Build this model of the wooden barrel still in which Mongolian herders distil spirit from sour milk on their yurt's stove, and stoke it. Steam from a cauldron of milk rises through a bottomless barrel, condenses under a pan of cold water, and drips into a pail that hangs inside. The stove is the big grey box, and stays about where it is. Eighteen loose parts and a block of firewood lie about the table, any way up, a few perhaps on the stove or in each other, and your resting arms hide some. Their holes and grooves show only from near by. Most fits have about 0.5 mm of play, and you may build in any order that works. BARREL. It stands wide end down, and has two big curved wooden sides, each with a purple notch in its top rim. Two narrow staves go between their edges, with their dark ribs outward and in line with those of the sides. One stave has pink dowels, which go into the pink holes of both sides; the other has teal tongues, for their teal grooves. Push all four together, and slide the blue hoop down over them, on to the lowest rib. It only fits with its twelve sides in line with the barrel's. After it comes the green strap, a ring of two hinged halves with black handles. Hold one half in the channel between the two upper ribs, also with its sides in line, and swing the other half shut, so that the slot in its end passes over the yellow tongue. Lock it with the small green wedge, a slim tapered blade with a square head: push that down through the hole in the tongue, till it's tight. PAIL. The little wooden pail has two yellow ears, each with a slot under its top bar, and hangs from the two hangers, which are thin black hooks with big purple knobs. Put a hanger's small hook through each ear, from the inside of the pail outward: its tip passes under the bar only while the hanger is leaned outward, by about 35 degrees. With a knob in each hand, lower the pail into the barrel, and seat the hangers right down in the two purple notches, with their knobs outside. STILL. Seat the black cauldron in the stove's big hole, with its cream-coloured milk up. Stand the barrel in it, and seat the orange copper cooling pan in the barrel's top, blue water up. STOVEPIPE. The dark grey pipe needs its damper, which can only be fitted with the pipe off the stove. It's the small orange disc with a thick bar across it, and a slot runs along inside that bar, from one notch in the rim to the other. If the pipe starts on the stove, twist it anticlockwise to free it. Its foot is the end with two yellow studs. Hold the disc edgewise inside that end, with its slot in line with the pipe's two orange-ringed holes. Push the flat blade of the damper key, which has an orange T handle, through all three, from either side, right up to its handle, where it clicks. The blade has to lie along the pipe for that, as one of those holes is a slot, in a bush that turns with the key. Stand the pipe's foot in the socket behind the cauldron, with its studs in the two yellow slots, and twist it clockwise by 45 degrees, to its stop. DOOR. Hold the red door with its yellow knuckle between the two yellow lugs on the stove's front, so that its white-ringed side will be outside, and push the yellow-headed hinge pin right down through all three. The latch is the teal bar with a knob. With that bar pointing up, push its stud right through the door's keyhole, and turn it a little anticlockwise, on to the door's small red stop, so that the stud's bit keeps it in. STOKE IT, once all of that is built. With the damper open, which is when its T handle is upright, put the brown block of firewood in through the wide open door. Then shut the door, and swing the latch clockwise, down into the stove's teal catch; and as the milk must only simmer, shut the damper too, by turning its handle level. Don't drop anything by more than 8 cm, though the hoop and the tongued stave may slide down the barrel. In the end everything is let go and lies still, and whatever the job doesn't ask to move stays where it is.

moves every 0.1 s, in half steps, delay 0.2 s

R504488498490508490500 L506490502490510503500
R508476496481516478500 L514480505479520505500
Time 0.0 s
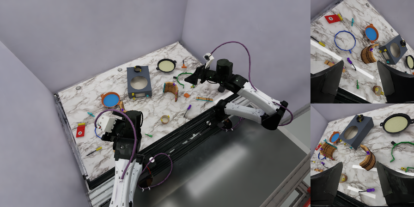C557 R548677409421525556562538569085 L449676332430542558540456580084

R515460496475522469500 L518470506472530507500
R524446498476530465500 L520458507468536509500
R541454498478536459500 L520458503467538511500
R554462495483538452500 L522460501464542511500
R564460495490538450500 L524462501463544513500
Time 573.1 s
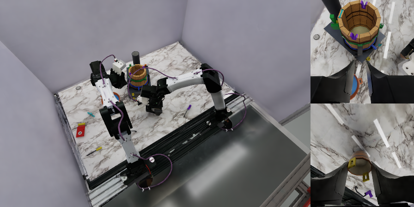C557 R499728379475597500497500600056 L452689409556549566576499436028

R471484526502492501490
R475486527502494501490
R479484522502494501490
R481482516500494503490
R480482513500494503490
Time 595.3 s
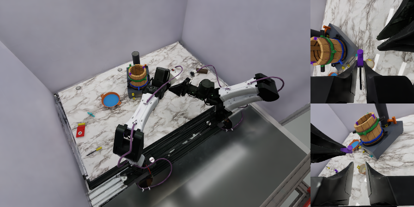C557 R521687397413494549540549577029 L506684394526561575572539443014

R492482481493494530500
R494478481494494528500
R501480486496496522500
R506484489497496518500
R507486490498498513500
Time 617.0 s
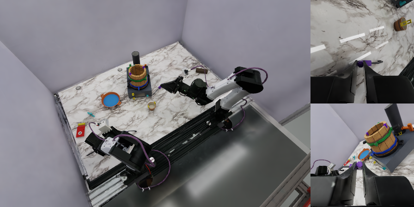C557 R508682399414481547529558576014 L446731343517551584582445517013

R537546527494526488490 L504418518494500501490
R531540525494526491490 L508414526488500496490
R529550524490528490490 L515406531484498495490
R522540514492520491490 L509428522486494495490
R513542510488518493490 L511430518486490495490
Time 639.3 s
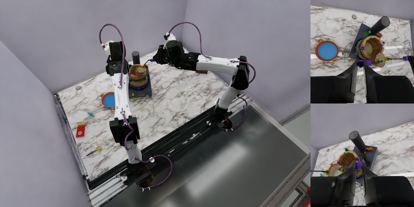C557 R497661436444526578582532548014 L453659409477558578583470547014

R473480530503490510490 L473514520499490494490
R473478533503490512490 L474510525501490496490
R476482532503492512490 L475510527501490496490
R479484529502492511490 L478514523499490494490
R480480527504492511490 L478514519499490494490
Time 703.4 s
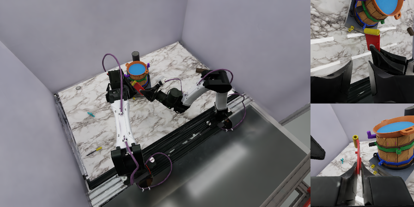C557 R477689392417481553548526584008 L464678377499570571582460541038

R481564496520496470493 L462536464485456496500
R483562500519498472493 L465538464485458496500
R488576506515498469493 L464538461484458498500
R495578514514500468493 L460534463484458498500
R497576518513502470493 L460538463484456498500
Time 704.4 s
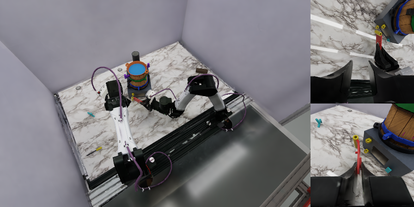C557 R474721392412508548547487588008 L453691363476582552556467576038

R497500508 L445554437479440505500
R495488506 L444554434479438505500
R495488506 L443554433480438507500
R497488508 L442554430478436509500
R497488508 L441554429479436512500
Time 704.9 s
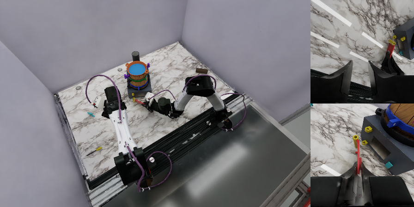C557 R475727393413514548545480587008 L446700354464586535532476592038

R498492506 L439554428478436513500
R499494504 L439556425478438516500
R500494503 L439556425478438516500
R500496503 L437560424477440518500
R500496503 L435558427477440521500
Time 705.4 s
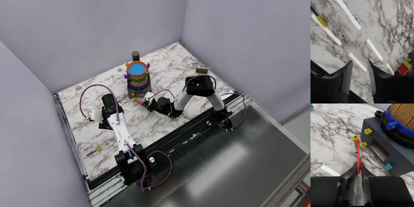C557 R474726394413514548545481587008 L437709342453587512500486599038

R500496503 L437554431478444523500
R500496500 L441546439479450525500
L447536448482456524500
R500496500 L460522463486468519500
R500496500 L465518467487474518500
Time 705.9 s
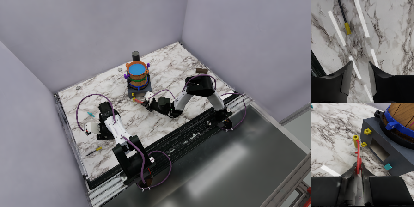C557 R474726394413514548545481587008 L429720330447584487471497596038

R500496500 L468516469487478518500
L469518465485478516500
L472518464485480514500
L474514468485482514500
L475512469485482514500
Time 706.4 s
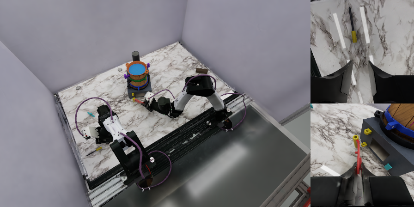C557 R474726394413514548545481587008 L425724326445581478460497591038

L478514469485484514500
L478514469486484512500
L483512470486486512500
L483506475487488510500
L488504479487490508500
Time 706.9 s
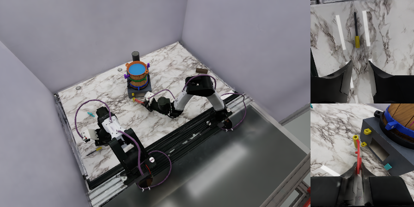C557 R475726394413514548545481587008 L422726324444578473454498589038

L489502482487492508500
L490502480487492508500
L489500482487492508500
L490500483490494507500
L493498490494496505500
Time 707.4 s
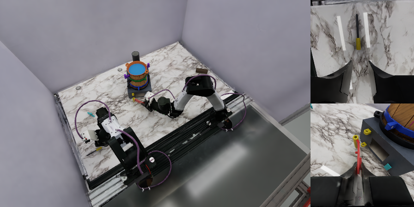C557 R475726394413513548546481587008 L422727323444577471452498588038

L496494492
L498496496
hold
hold
hold
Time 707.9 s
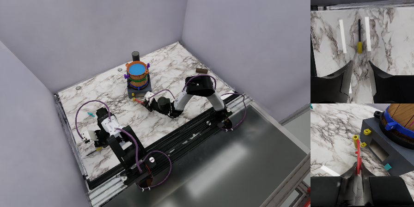C557 R474726394413513548546481587008 L420727321442574466450500586038

hold
hold
hold
hold
hold
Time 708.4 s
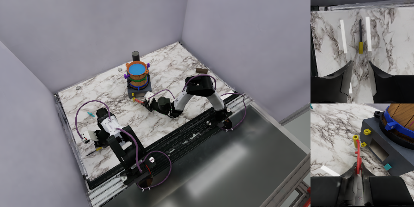C557 R474726394413513548546481587008 L420727321442574466450500586038

L497504500
L491510498
L488514496
L485520496
L487524498
L489530494
L494528495498504496500
L495526496499504494500
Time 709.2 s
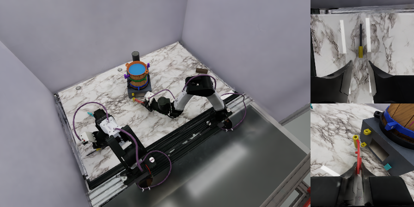C557 R474726394413513548546481587008 L417727319442573465448500585038

L497524500501506496500
L498522499501506496500
L500524500502506497500
L500524500501506496500
L500526500501504496500
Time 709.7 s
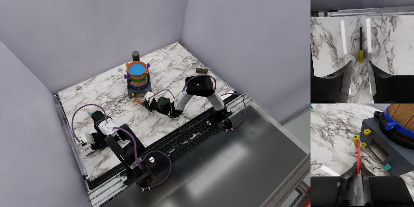C557 R474726394413513548546481587008 L415729318442573464448500585038

L500526500501504496500
L501526498501504496500
L501526498501506496500
L501526498502506494500
L500526500504506495500
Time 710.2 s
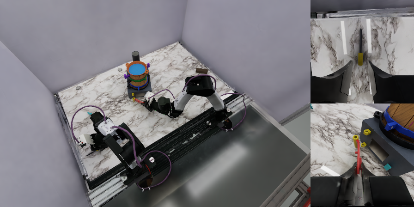C557 R474726394413513548546481587008 L414731317442573464447501585038

L502522501504506495500
L505520504502506497500
L506516505501506496500
L509516504501504496500
L509516504501504496500
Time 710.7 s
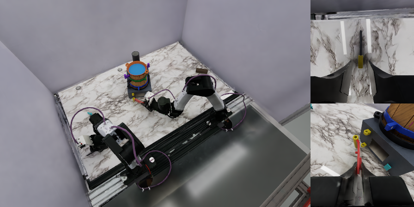C557 R474726394413513548546481587008 L413732317442573464448500585038

L509516504501504496500
L508514503502504497500
L505510504
L502504504
L499500504
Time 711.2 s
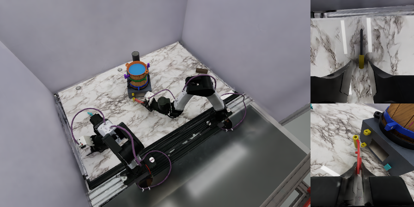C557 R474726394413513548546481587008 L414734317443574464448501586038

hold
hold
hold
hold
L501502498
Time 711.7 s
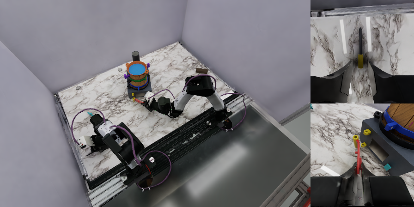C557 R474726394413513548546481587008 L414735317443574466449500586038

L501502498500500500462
L500500500500500500462
L500500500498500499476
L501500498498500499490
L501500498498500499490
L501500498498500499490
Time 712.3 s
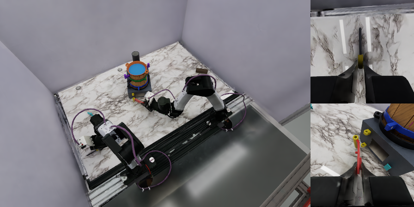C557 R474726394413513548546481587008 L414735317442574466449500586011

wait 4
L504468508502500497490
L508434516506502495490
L523414547518504486490
L532402581532508481490
L545418591536508475490
L554438585534506468490
L554452568528502469490
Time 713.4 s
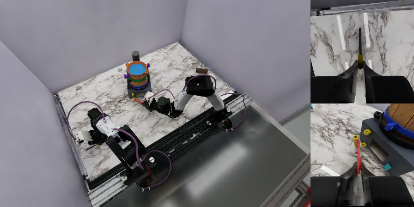C557 R474726394413513548546481587008 L415724324446580474453497588011

L553452569528500469490
L550452574529500467490
L546456572528500469490
L547456575527498467490
L550454577526500465490
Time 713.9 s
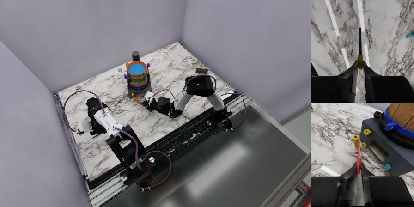C557 R474726394413513548546481587008 L423715338460591490456491589011

L547456575524498468490
L549456579526498465490
L552458581526498462490
L547462575523498465490
L550462580525498463490
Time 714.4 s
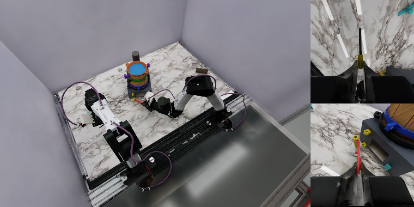C557 R474726394413513548546481587008 L430708351477597502456488589011

L555462581524498461490
L550464574522498464490
L550466580523498462490
L554468582523498459490
L548468576520498463490
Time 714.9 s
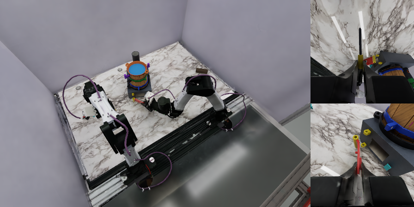C557 R474726394413513548546481587008 L436704363496599512455487588011

L551470583521498461490
L554470585521496458490
L547472575520496463490
L550472580519498457490
L552470584519498454490
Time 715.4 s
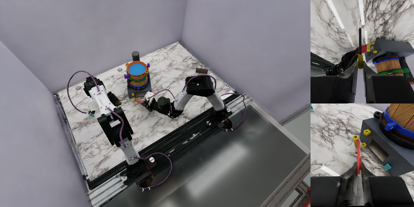C557 R474726394413513548546481587008 L444702377517596521453489588012

L546470579520498460490
L552470578517498458490
L552468574517498458490
L544464578517496460490
L537468557514496468490
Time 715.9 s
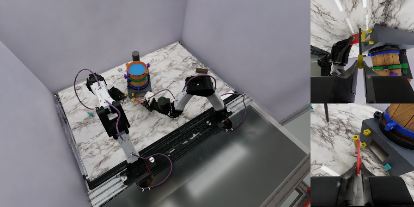C557 R474726394413513548546481587008 L450702389536589527452493587012

L534468548511496471490
L528464546512496474490
L527464547512498474490
L527468545511498476490
L527472535508498476490
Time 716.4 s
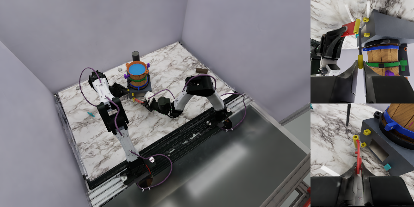C557 R474726394413513548546481587008 L455701397548582530451497587012

L525472531507498478490
L523470529508498479490
L523468529508498479490
L523470527507498480490
L521470523508498483490
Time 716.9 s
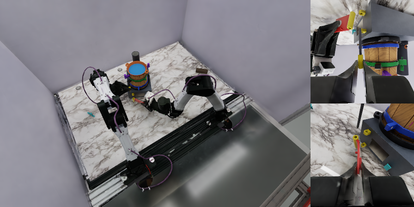C557 R474726394413513548546481587008 L457701402554578532451498587012

L517470518506498485490
L514472515505498486490
L512472514507498488490
L512474514506498489490
L512474511504498488490
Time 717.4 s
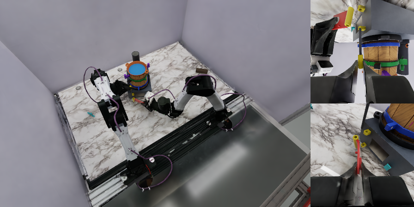C557 R474726394413513548546481587008 L458701404557576532451499587012

L510476510504498491490
L508482506503498492490
L506492502
L503496500
hold
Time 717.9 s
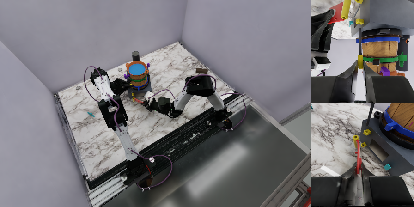C557 R474726394413513548546481587008 L459698405560572535450499587012

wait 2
R500500503 L500504497
R500498507 L498510496501502498490
R498496509 L498512496
R499496512 L496516495501502496490
R498494513 L496518495
R498494513 L496518495
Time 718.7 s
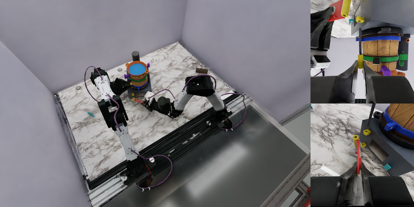C557 R474726394413513548546481587008 L460697406561571535450500587012

R496494509 L498520496
R496494505 L496520495
R496496502 L496520495
R496496499 L496520495
R496496499 L497518498
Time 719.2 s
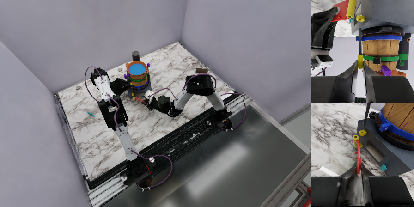C557 R475726397414513550547481586008 L460697406562570535450501587012

R496496499 L496510499
R497498500 L494504501
L496500499
L496498499
hold
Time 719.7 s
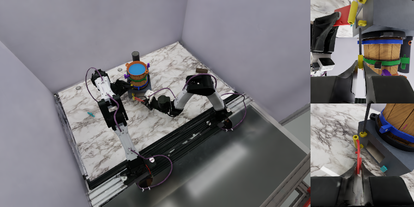C557 R475725397414513549546481587008 L460699405562570534451501587012

hold
R498500503
R498500506
R497500508
R497500510
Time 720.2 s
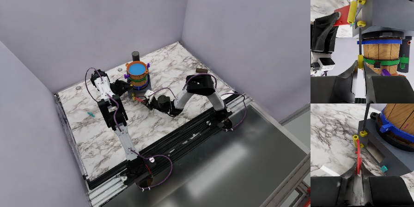C557 R475725397414513549546481587008 L460700405562570534451501587012

R495502506
R495506504500498500493
R494508501497498500493
R496512499
R496514499
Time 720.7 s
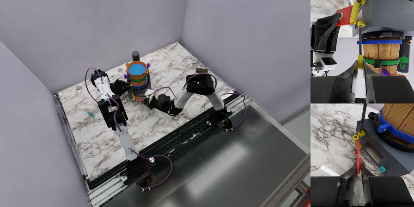C557 R475725398414513548546481587008 L460700405562570534451501587012

R496516499
R497516500493500500493
R496514502488500499493
R498514503484500498493
R496508505481502498493
R496502502481502498493
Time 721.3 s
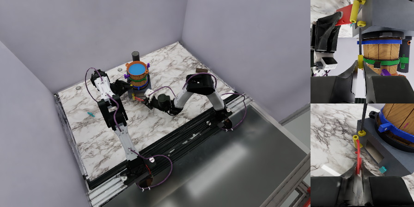C557 R475726398413515547545483588008 L460700405562570534451501587012

R496502502481502498493
R496504502481502498493
R496504502481500498493
R496504502484500498493
R497504500488500499493
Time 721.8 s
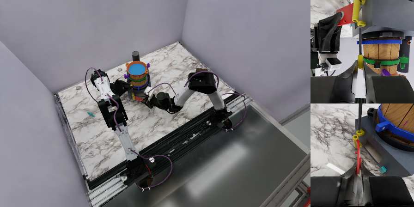C557 R474726399413519546545489589008 L460700405562570534451501587012

R498506499493502500493
R498506499494502501493
R498506499
R498506499
R498506499
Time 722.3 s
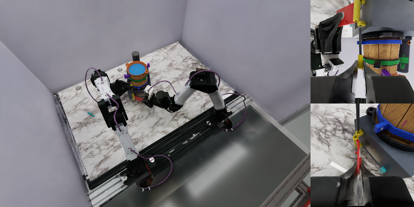C557 R474726399413522545545493589008 L460700405562570534451501587012

R500506500
R500506500
R500506500
R500506500
R501506498
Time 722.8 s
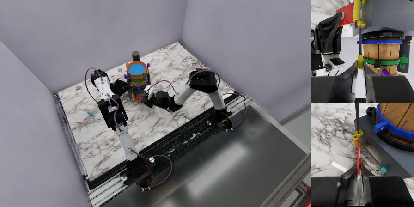C557 R474726399413522545545495589008 L460700405562570534451501587012

R500506500
R500504500498500499493
R499502502497500498493
R499502504494500498493
R501500506492500497493
R502500507490500497493
R504500508491500496493
R506500509494500495493
R507500510496500495493
